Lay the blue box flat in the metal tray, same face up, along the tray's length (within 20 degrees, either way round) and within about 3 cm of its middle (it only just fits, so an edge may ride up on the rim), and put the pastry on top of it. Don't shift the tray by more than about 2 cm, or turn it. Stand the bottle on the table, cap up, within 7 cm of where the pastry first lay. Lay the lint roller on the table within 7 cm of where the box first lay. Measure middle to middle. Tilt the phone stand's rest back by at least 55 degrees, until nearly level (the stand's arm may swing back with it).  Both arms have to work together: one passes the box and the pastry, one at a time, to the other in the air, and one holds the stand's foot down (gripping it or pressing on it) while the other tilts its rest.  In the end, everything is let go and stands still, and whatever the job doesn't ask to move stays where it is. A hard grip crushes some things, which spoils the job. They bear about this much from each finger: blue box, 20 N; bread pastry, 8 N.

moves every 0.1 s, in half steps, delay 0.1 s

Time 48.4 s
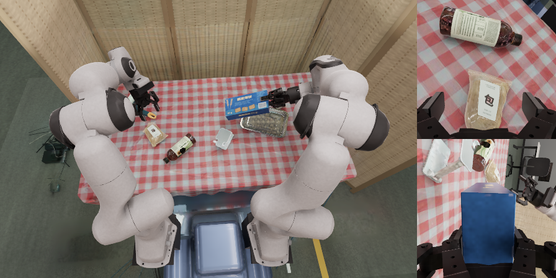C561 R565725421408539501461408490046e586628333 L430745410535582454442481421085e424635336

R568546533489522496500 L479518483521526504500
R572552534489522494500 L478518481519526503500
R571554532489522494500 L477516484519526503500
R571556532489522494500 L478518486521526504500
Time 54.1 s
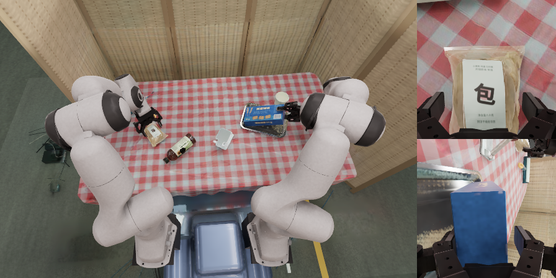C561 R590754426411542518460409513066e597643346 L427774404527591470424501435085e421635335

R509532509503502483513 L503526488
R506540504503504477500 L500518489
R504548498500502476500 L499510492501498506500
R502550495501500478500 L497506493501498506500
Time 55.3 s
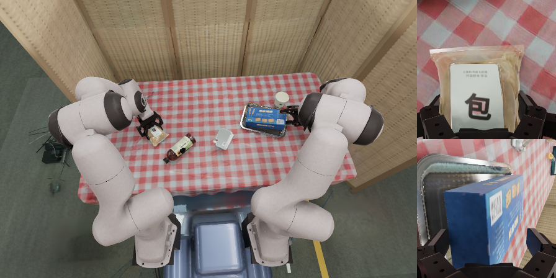C561 R597763425420556522447417516085e595642346 L428779402526592470424500435069e422637337

R505426491502484505487 L499490498
R486412493502482505487 L499484498
R471408493500482504487 L499480498
R444406492498480505500 L506460499
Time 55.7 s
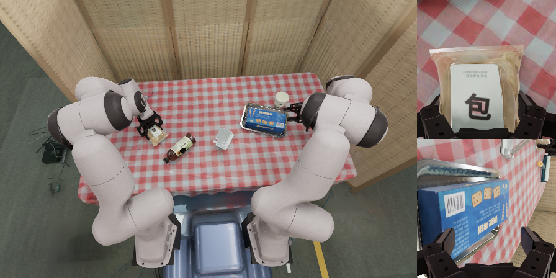C561 R598753424417553518448415512072e595639343 L428778402525592470424500435068e422636336

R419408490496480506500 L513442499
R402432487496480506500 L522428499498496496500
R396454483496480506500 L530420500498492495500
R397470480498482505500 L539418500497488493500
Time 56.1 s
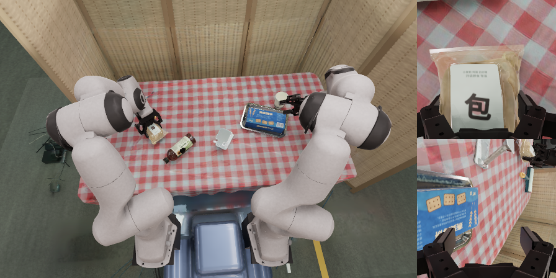C561 R588739424414550512451413507072e591634338 L428772403524593471424499435068e424633334

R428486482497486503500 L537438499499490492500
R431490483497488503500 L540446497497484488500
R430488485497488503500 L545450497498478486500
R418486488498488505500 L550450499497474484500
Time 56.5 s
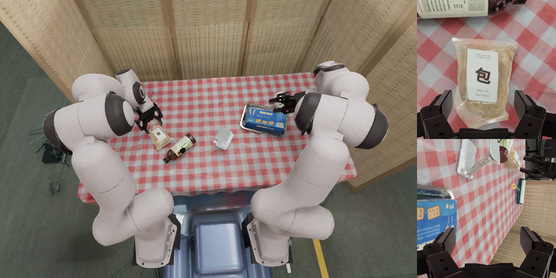C561 R575736423412548506453412504072e587631336 L431763403525593472428499431068e427629329

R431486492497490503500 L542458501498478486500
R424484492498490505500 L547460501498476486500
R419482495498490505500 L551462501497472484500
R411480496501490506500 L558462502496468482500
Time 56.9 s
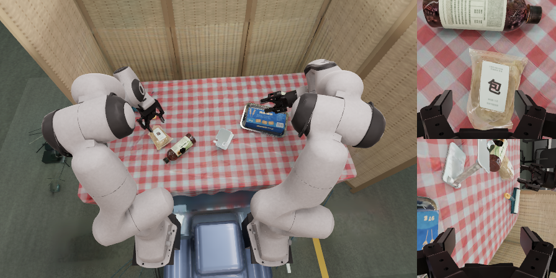C561 R564734421411546500454411502072e584629336 L436758404532591475436501423068e428626326

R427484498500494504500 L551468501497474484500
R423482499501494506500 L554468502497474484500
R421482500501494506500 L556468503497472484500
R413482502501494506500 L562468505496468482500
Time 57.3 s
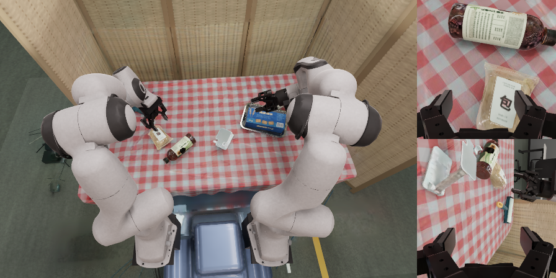C561 R552731420410544494456410499072e581628335 L442755404539590478447502415068e430625324

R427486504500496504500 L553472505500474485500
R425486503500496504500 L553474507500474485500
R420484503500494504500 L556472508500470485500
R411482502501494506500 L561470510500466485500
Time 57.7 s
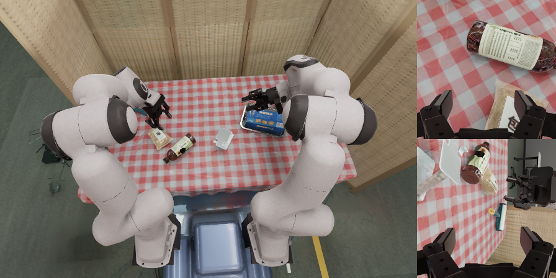C561 R540729419409541489459409497072e578627334 L448752405546587482459502409068e431623322

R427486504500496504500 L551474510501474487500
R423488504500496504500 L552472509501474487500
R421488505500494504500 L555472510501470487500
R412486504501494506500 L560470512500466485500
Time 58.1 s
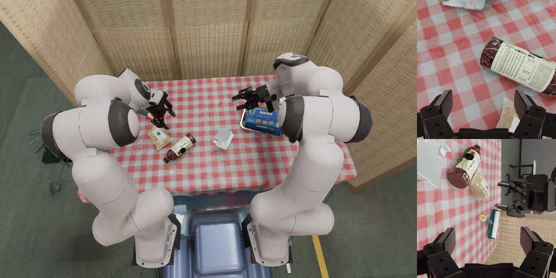C561 R529726418409539485462408496072e575627334 L455749406551585488472503404068e433622320

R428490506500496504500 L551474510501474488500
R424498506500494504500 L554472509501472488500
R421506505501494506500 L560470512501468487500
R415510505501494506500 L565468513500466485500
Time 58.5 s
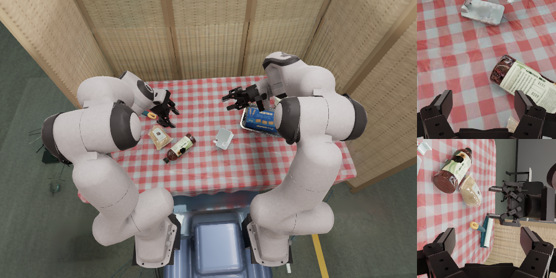C561 R517725416409536480464407494072e572627335 L461747407556583495487503401068e435620317

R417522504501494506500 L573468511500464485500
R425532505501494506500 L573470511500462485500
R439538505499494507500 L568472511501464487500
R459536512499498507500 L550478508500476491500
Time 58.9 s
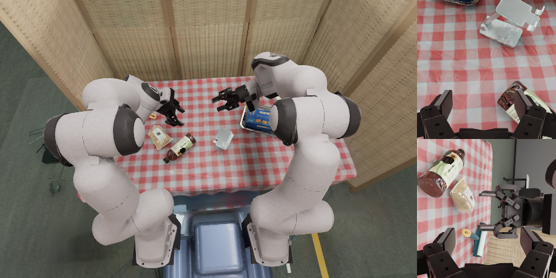C561 R506725413410535476466406492072e570627335 L470744409561579504505502400068e438619315

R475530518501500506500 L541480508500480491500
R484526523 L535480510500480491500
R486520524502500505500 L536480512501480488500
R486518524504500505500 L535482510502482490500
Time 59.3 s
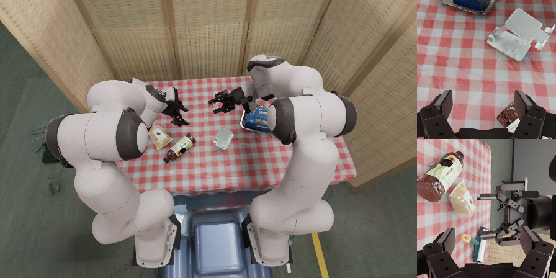C561 R503727412410534474466406493072e569628337 L475742409562578510515501401068e441618312

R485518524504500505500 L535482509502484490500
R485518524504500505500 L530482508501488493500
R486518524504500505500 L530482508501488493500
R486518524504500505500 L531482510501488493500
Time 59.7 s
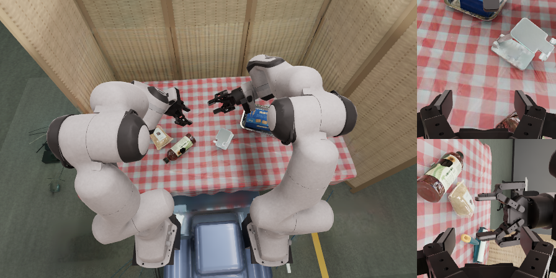C561 R502727412410534474466406493072e569628337 L478742409563577514521500402068e442617312

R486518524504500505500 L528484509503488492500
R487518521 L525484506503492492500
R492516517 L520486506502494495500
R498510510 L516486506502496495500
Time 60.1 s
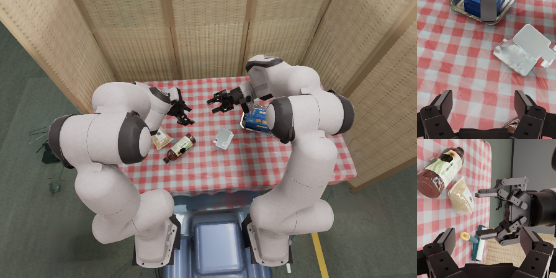C561 R501729414409533475468406492072e568630339 L480741410563576516525499403068e443617311

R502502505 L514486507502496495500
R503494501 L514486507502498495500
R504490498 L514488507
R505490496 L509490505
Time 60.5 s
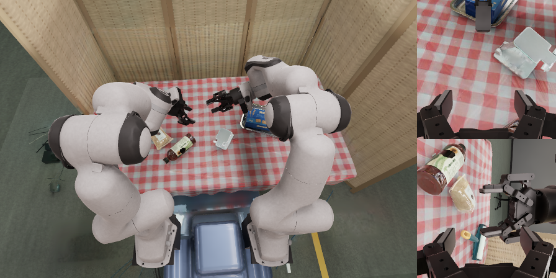C561 R500730416409533475468406491072e568632341 L481740410564575517526499403068e443617311

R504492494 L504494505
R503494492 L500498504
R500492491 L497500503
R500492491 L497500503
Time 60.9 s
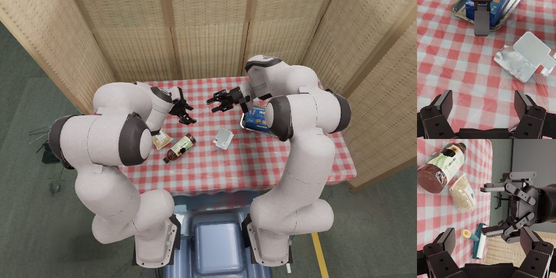C561 R501730416409533475468406491072e568632341 L482739410564575517526499404068e443617310

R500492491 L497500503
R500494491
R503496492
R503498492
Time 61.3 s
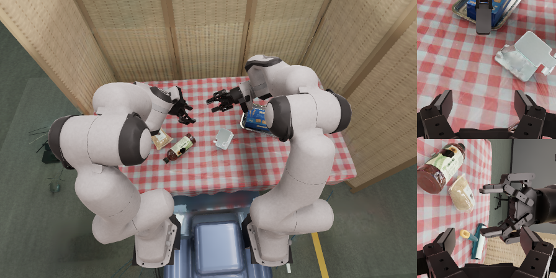C561 R500729416409533475468406491072e568631340 L482739410564575517527499404068e443617310

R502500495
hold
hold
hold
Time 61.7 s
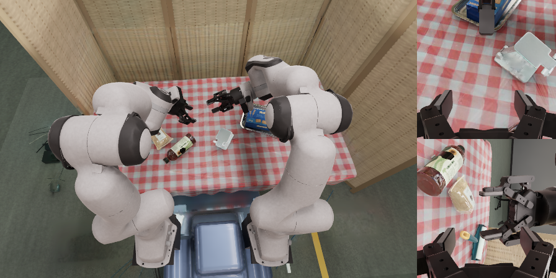C561 R501729415409533475468406491072e568631340 L482739410564575517527499404068e443617310

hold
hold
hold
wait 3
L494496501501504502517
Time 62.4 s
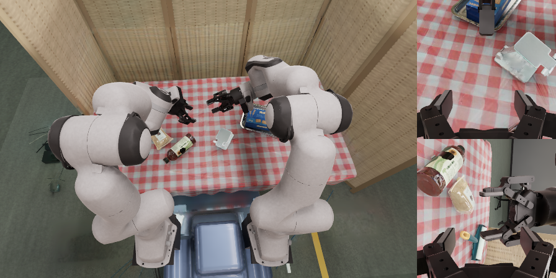C561 R501729415409533475468406491072e568631340 L482739411565574517526500404068e443617310

L488486499501508502517
L471462498502518505515
L454442494502530510500
L426426491505540515500
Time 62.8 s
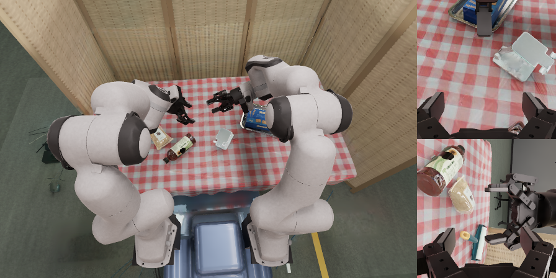C561 R501729415409533475468406491072e568631340 L481737411565574514520500402085e443617310

L407416487506544517500
L396430483506544519500
L395450481506544519500
L413470482504536518500
